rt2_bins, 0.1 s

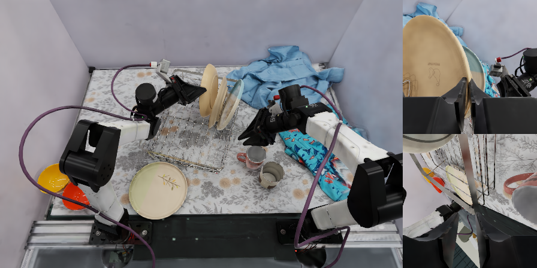R 267 -104 158, 20 70 -69, -34 -61 -72, 24. L 423 35 232, 58 -81 11, -63 -35 70, 4. Camera -128 22 849, 52 2 -86, 0 -100 -2

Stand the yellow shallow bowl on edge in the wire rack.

0 128 128 128 128 128 128 187 128 129 126 127 128 128 255
